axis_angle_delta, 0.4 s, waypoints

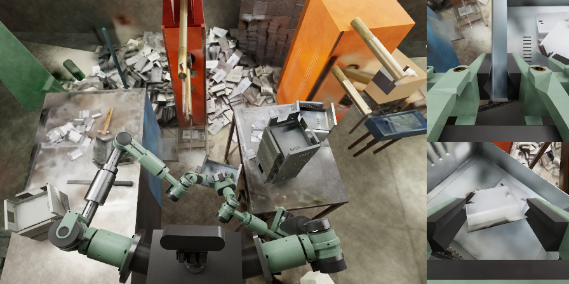R 411 -80 65, 64 16 -76, 37 -92 12, 63. L 411 27 85, 44 -12 -89, -26 -97 0, 12. Camera -104 -48 1385, 49 1 -87, 3 -100 1

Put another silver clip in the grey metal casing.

right position: -0.4 1.0 -2.1; rotation: 0.77 0.41 -0.49 3.3; gripper: 7.5
left position: 0.0 0.0 0.0; rotation: -0.09 -0.95 0.30 0.4; gripper: 0.0
